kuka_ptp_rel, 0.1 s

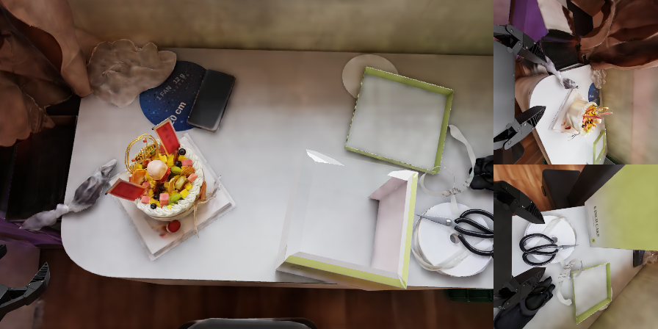R joints 68 -67 -54 -91 -26 -8 71, 283 -529 99, 25 51 -82, 92 -40 2, 94. L joints 38 10 57 -139 7 42 -69, 260 436 122, 74 -32 -59, -38 -92 3, 94. Camera 164 -3 992, 30 -1 -95, -2 -100 0

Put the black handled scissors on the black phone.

R: PTP_REL {A1 2.22, A2 -2.42, A3 -0.60, A4 1.55, A5 -0.99, A6 -1.85, A7 -0.38}
